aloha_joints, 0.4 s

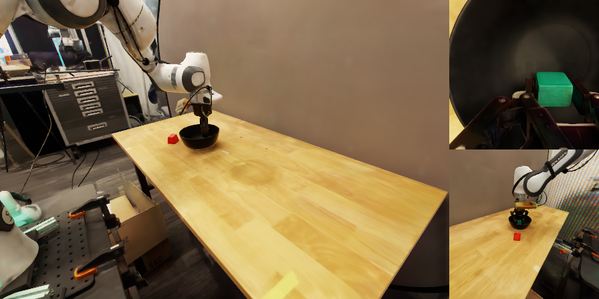R joints 14 45 9 -90 -10 135 54, 647 259 26, -1 0 -100, 45 90 0, 39. Camera 264 -534 417, 46 76 -45, 84 -54 -6
[0.243, 0.793, 0.164, -1.577, -0.168, 2.351, 0.940, 0.47]

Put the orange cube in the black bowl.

[0.247, 0.739, 0.162, -1.586, -0.156, 2.310, 0.947, 0.69]
